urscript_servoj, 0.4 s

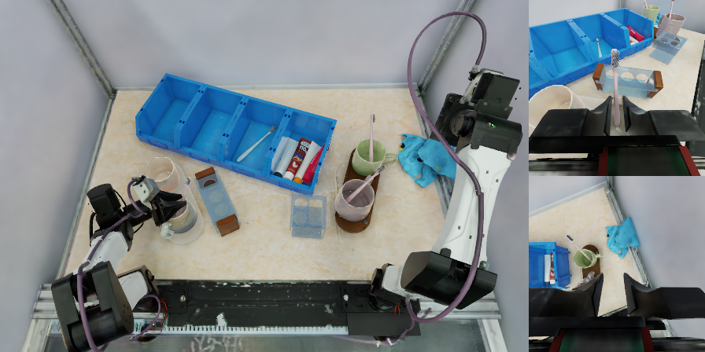R joints -22 77 94 -60 1 0, 310 -433 315, 67 -28 -69, -38 -92 0, 42. L joints 22 60 14 12 73 32, 247 232 110, 57 -80 -17, -81 -59 3, 21. Camera -159 -26 964, 49 2 -87, 0 -100 -3
servoj([-0.3817, 1.3409, 1.6429, -1.0462, 0.0105, 0.0024]) # right
rq_move(129) # right
servoj([0.3837, 1.0513, 0.2430, 0.2126, 1.2743, 0.5518]) # left
rq_move(192) # left

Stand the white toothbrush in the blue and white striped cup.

servoj([0.4984, 1.0159, 0.3732, -0.2498, 1.3567, 0.8580]) # left
rq_move(189) # left
